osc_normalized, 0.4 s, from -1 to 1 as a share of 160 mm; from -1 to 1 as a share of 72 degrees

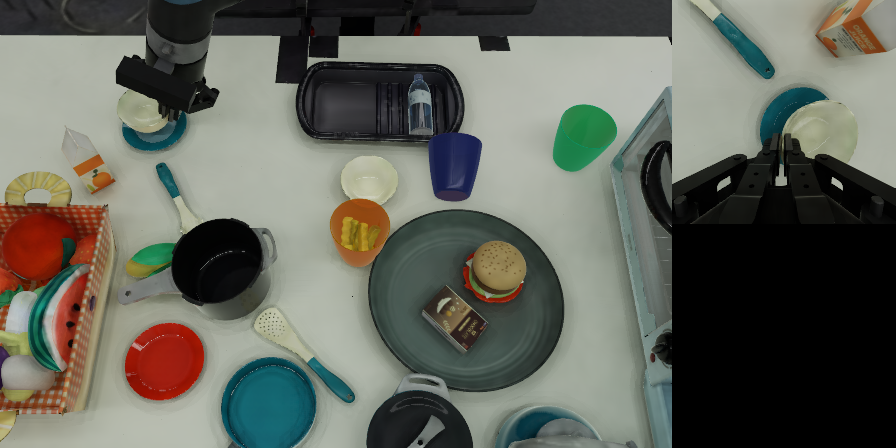R 370 -301 61, -8 -31 -95, -25 -91 32, 4. Camera 924 -56 743, -47 0 -88, 0 100 0

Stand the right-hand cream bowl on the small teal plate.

[-0.001, 0.003, -0.043, -0.007, -0.004, 0.005, 0.49]
